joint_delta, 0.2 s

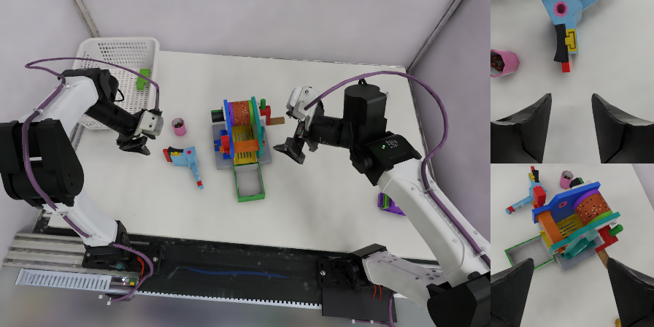R joints 24 65 57 -20 -38 -34, 273 -83 253, 37 85 -37, 92 -29 25, 85. L joints 8 99 74 -75 37 108, 293 273 105, -2 -62 -79, -99 9 -5, 45. Camera -122 -14 829, 46 2 -89, 7 -100 1

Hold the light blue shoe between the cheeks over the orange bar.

R500500500500500500501 L410432512475406471501
